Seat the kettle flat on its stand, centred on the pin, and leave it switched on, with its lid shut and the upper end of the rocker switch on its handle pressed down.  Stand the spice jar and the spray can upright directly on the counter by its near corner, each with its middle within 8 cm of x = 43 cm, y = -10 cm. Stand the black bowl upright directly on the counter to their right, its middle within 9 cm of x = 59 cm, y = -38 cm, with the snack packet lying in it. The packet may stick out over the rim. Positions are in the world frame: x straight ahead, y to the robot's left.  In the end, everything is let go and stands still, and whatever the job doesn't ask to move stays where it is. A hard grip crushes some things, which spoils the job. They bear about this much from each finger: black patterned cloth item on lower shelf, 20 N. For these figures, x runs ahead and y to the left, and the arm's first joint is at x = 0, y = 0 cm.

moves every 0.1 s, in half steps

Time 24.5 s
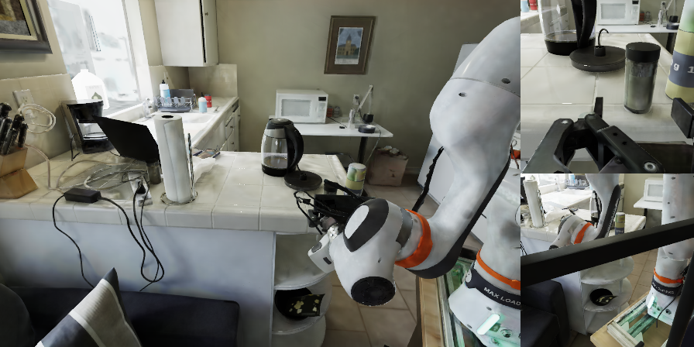C525 R553601411507518598600501493072e618493357

R456584403485490495472
R470622444487492494475
R482648471487494496486
R487666487489494496500
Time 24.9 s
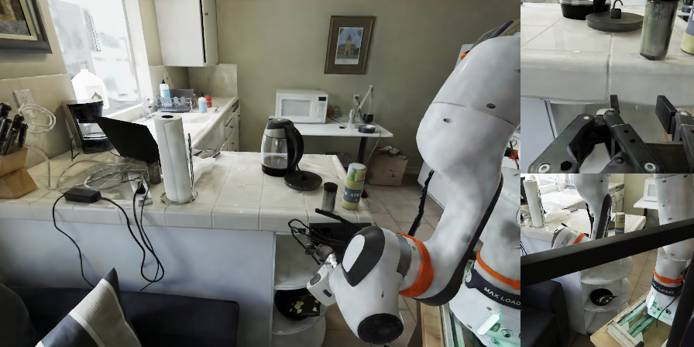C525 R547619399500527596600499500043e607499354

R484674497490492499500
R481676500490490499500
R480678502490490499500
R478678501490490499500
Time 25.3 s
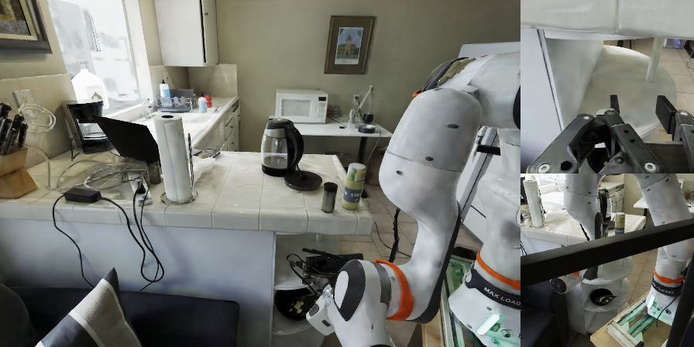C525 R546642398496532595600498505043e592510354

R478678501490490499500
R478678501489490501500
R477680501489490501500
R477680501489490501500
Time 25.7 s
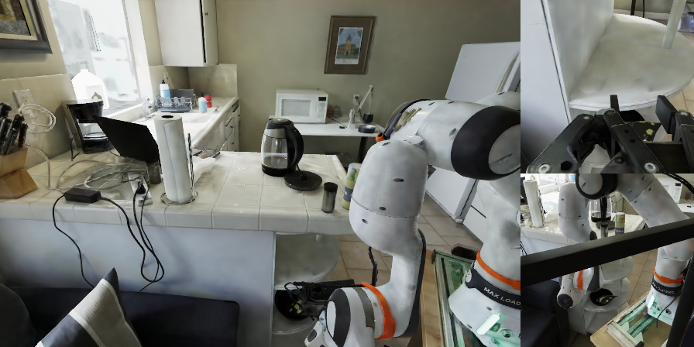C525 R544671398490538592599499511043e577530353

R477680501490490499500
R477680501492488499500
R475680500491488501500
R477682507493480496500
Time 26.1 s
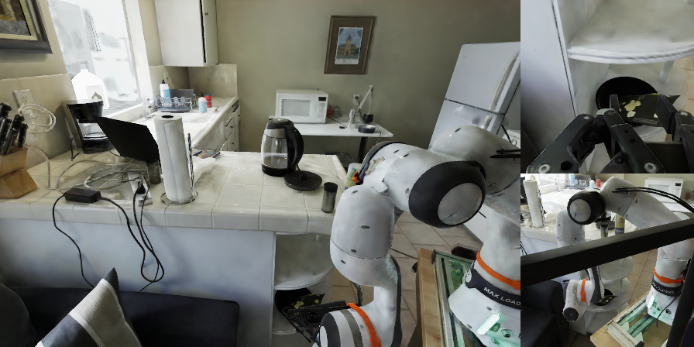C525 R543694397486543589599499516043e570548354

R477680511494472492500
R479676525500456481500
R482672536504444474500
R483654539508438471500
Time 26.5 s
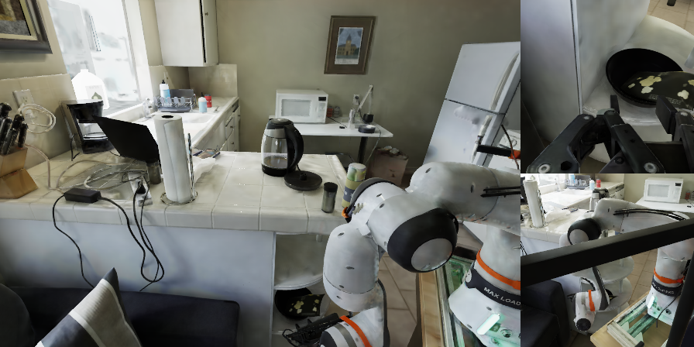C525 R542720401474548584594493533043e567571353

R483636539511438468500
R482600528509448473500
R479572518509460478500
R477538507507474485500
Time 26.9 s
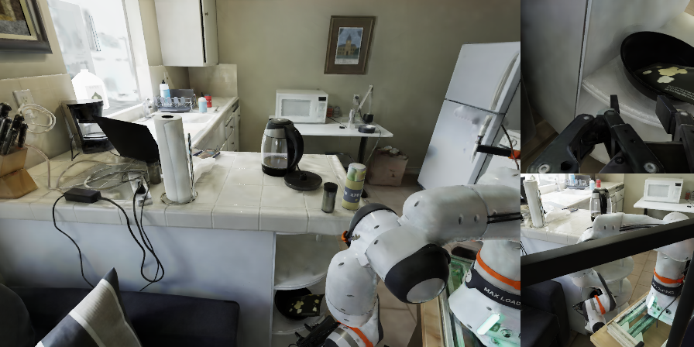C525 R543739407459550577580479556043e570588353

R475516498505484491500
R479502493503490492500
R483494494502492494500
R487492496502492494500
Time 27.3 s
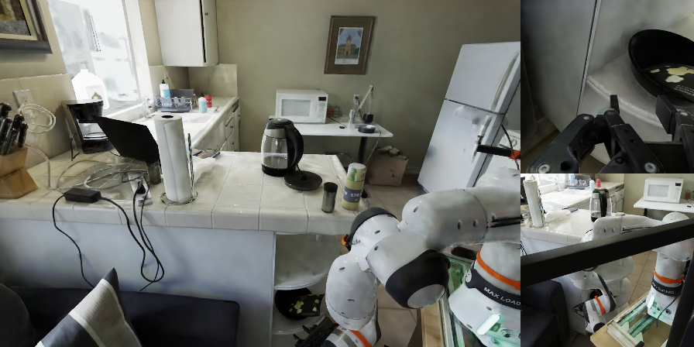C525 R541742407457550575578478559043e570591353

R488492498504494495500
R491492497503496497500
R495492496
R499494497
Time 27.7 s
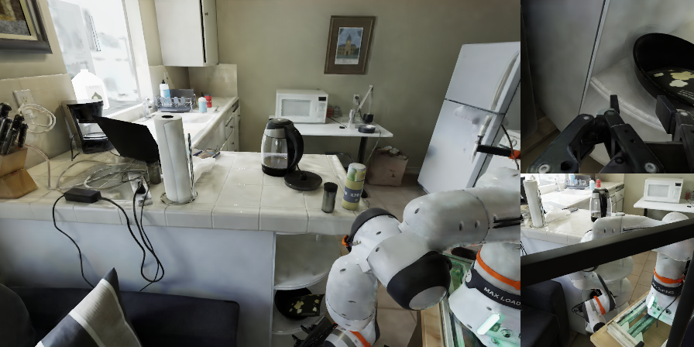C525 R540741407456549575576476561043e570591352

R500494500
R501494503
R501494503
R504496501
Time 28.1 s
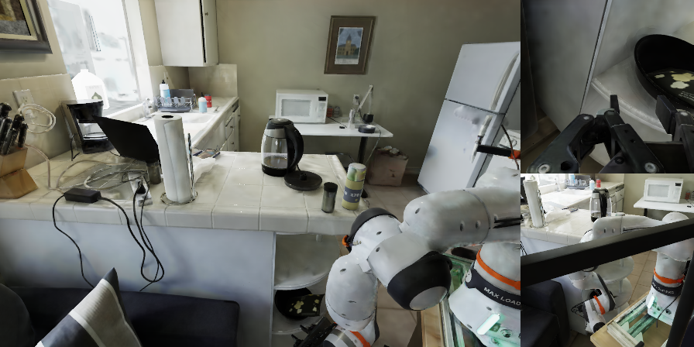C525 R539741406455549575575476561043e570591352

R504496501
R506498500
R506498500
R506498502
R504498501
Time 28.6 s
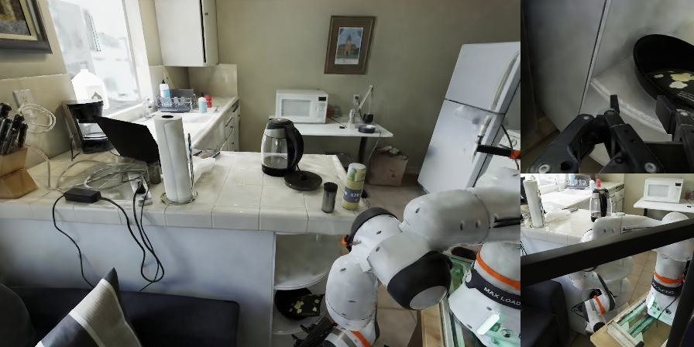C525 R540741407456550575575476561043e570590352

hold
hold
hold
hold
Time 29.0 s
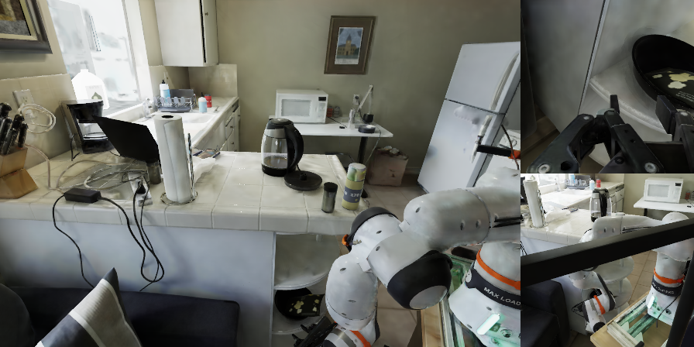C525 R540740407456549575576476561043e570590352

hold
R496504513501492496500
R489508526503486491500
R482516549505474485500
R472524566506462481500
R466530577506464481500
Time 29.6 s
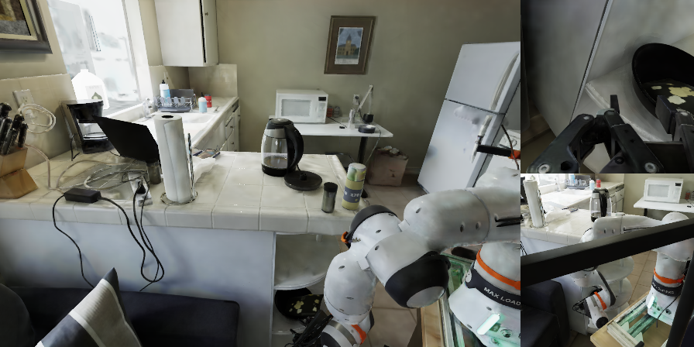C525 R538740414452551572568469567043e570590354

R465536581506468483500e508538559
R459540573504478489500e509542573
R459544566502486494500
R458546556499490497500
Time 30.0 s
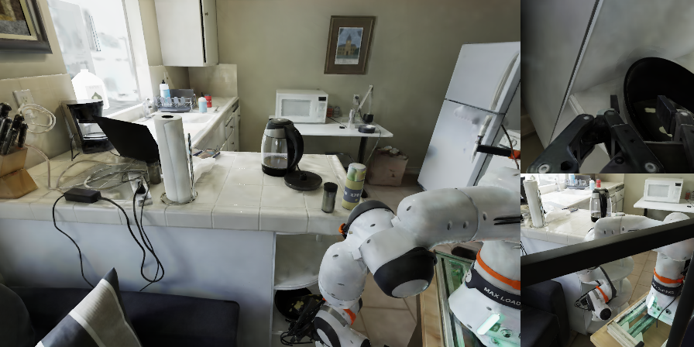C525 R534742424449551569560464571043e570592360

R458548543498492499500
R463550530498490499500e521548556
R465550522500490500500e522548554
R475544513500492500500
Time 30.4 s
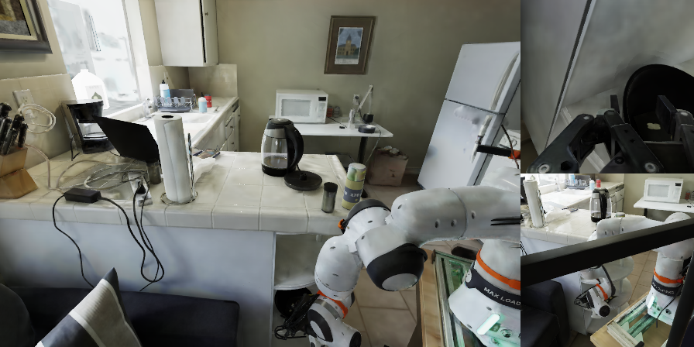C525 R530745431449552568559464572043e572596368

R484536505500494500500
R486528497500494500486
R488524492498492499486e511518531
R489522490498492499469e510514533
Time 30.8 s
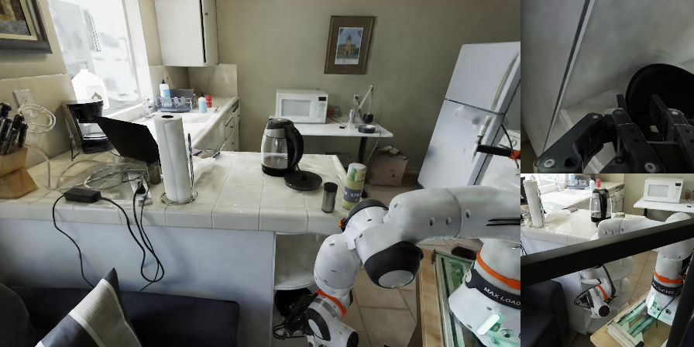C525 R529747431449552568559464572030e573598371

R491520495500494500480
R495514503501496503479
R497510501501496503489
R497508497
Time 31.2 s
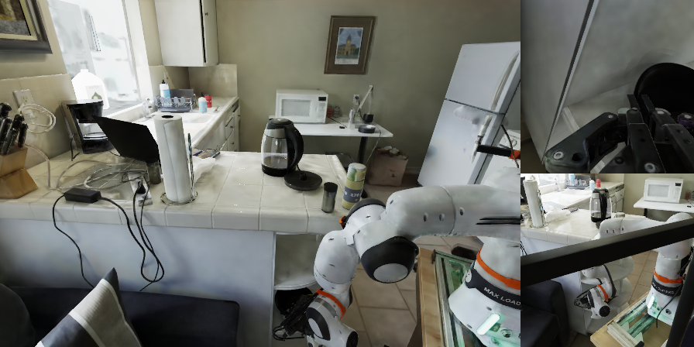C525 R528749432447552567558464573009e574599375

R497504495e504502520
R500504494e503498522
R501502496
R504502499498502499491
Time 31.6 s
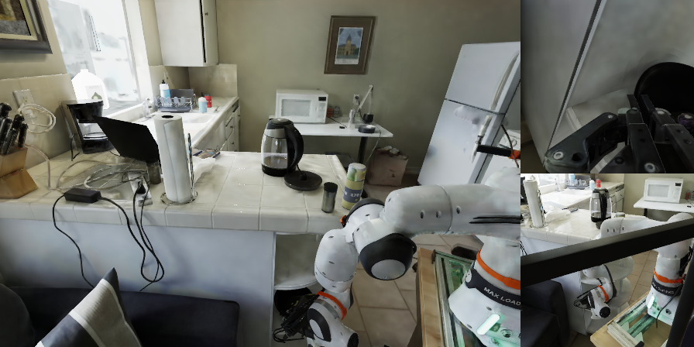C525 R527749431446551567557464574009e574599377

R504500499499502497491
R506500500499502497491
R506500500e501494511
R506500500
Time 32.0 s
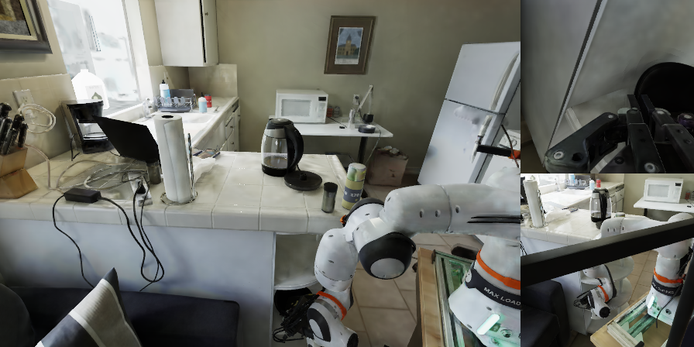C525 R527749431446551567557464574009e574599377

R506500500
R506500500
R506500500
R506500500
R506500500
R510492482
R516482465
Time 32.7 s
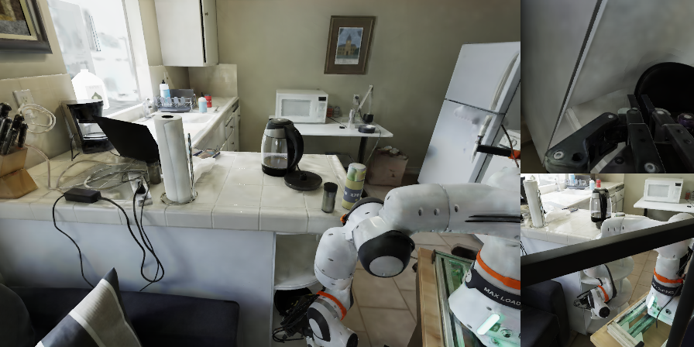C525 R527749431446551567558464573008e574599378

R535470432498520499491
R552456401496538501491
R563438374496550501491
R565422357497552501491
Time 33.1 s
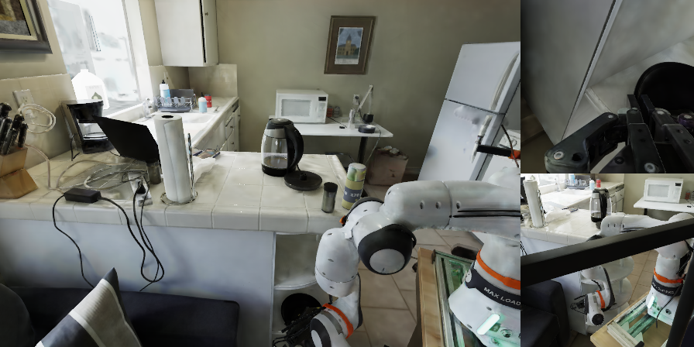C525 R532748420456553572568467566009e573596376

R556396356501544503491
R549378358502536501491
R537354371504532499491
R528338385505532497491
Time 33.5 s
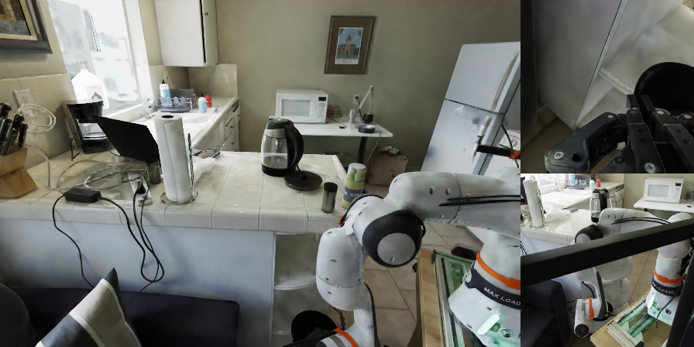C525 R536738395471554579581471550009e569586368

R522320402505530497491
R520310416505528497491e492338453
R524298441505522497491e504322461
R526290460508518496491
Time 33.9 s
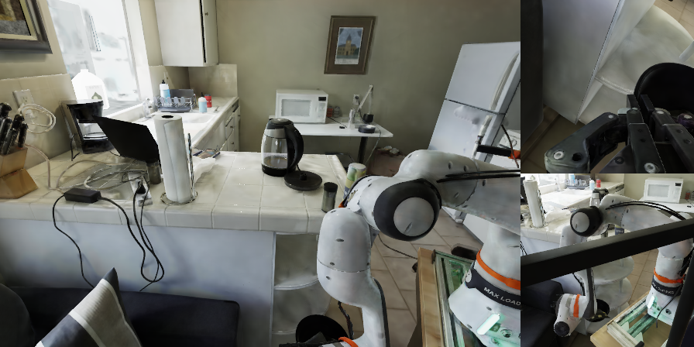C525 R535716379484555582588471537008e567568364

R528282484508512496492
R529278501507508498492
R534278513505506497492
R535278520505506497492
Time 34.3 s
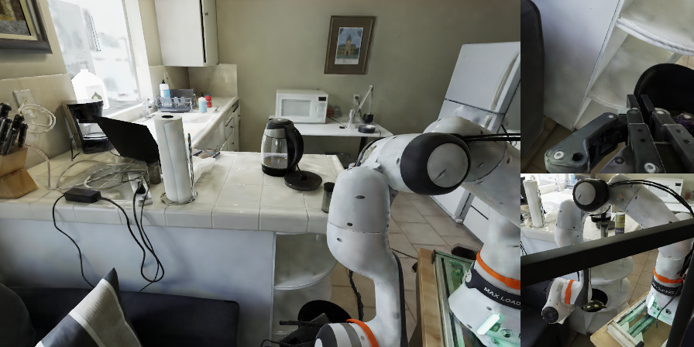C525 R534685374488554583590470532008e572542364

R537278521505506497492
R538278519505506497492e616308486
R537280516505504497492e634316477
R536280512504504499492
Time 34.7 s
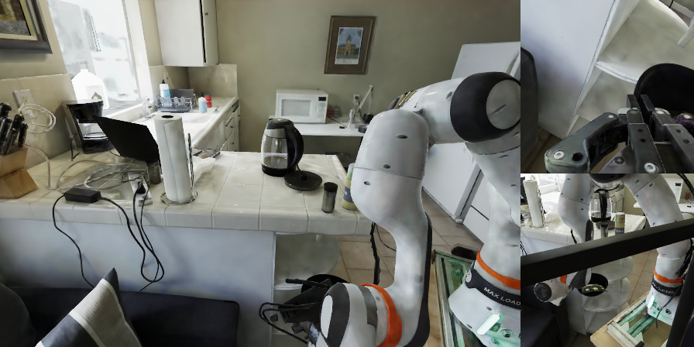C525 R534660376491553584590469529008e582521365

R535284508
R534288507500504500492
R534290507499506502492
R532294506499506502492
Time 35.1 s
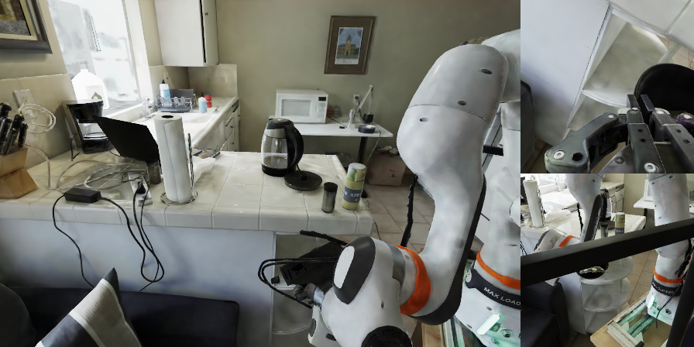C525 R535631376493552585591467527008e601502362

R530296506
R530298504497504501492
R530300504497504503492
R530302504497504503492
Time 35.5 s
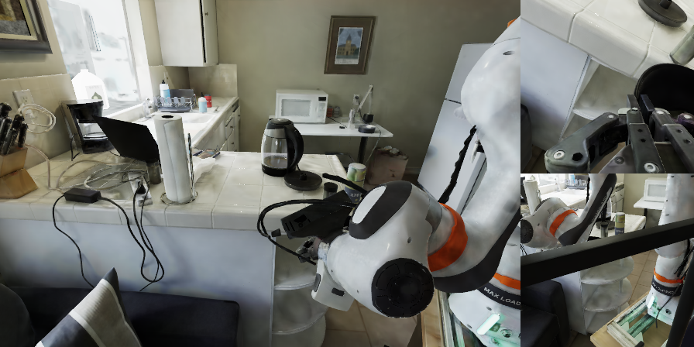C525 R535599377495551586591467525008e627491355

R532306517
R536310531
R542326565
R545342593495500503492
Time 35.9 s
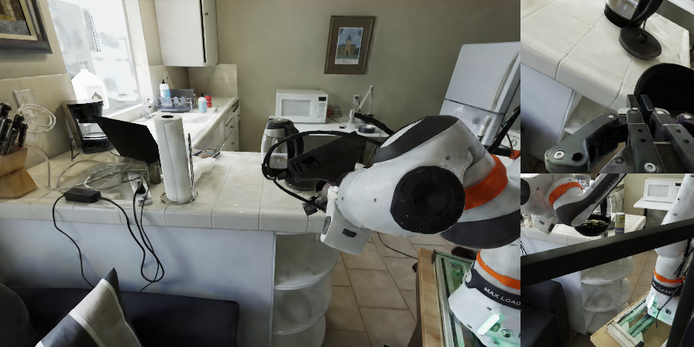C525 R537571383495550587591467524008e647488350

R552380623493496502492
R556414643492490504492
R562452656492486504492
R561474664494484504492
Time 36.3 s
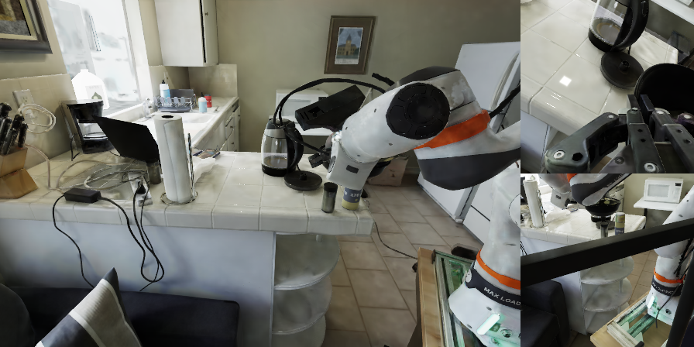C525 R542558407493551586590466527008e662489349

R561490664496482505492
R558498661496482505492
R555500657496480505492
R551500656494480504492
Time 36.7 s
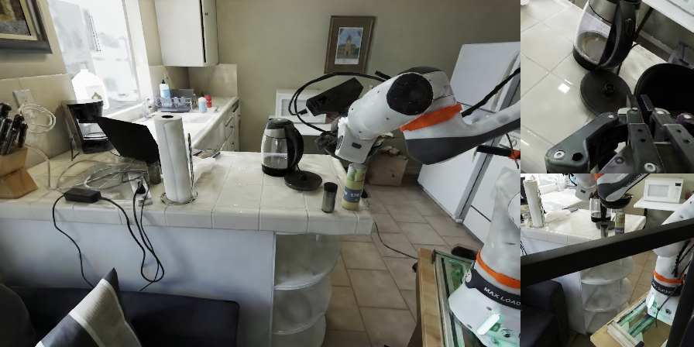C525 R550557435487551585588465534008e669491349

R547504655494482506492
R543508656494482506492
R535524653494482506492
R526540656494484504492
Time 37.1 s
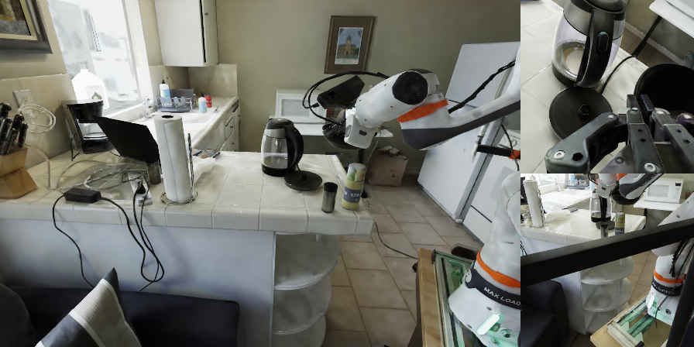C525 R559558460480551584584466541008e668490352

R513558656494484504492
R501572661492486504492
R493588660492488506492
R489598661491490508492
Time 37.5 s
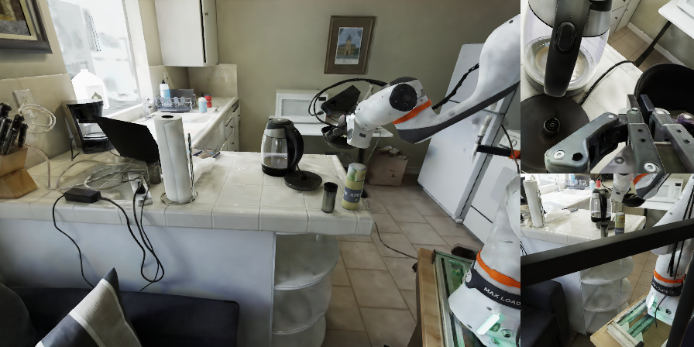C525 R564568483474552581580464548008e656488364

R484604661491490508492
R479600651491490508492
R476576616491494508492
R470576595493496508492
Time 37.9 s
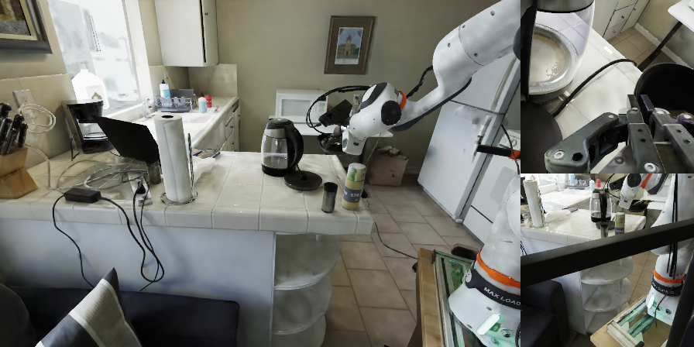C525 R566581501470553580577464553008e640489380

R467580580493496508492
R467578554492498510492
R467576535492500510492
R469564517492502510492
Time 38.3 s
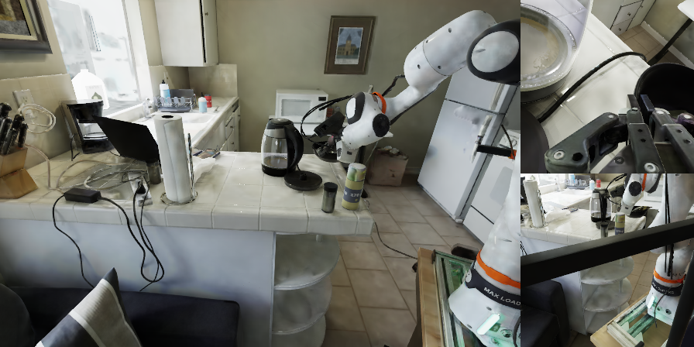C525 R565593510468554578575465555008e629495390

R472552509497504509492
R475540504497504509492e495514528
R478534503499504510492e502512526
R484518503499504508492
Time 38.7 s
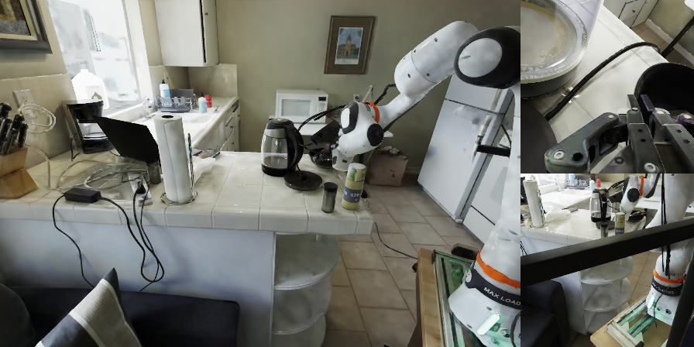C525 R562602512467554577576466556008e626498395

R491508501500504506492
R491506497498504506492
R491506495496504505492
R491506495496504505492
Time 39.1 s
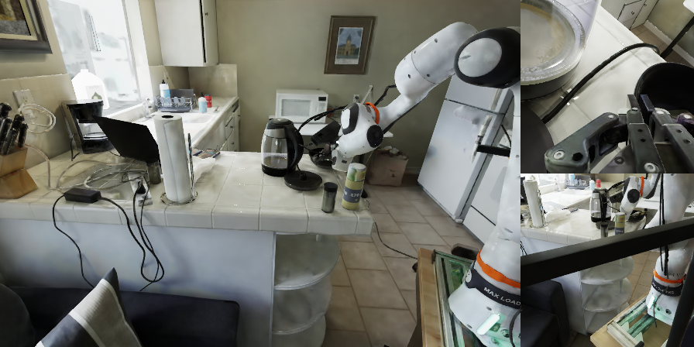C525 R562602512467554578576467556008e627498396

R491506495496504505492
R491506495496504505492
R492506493496504505492
R494506494
R494506494
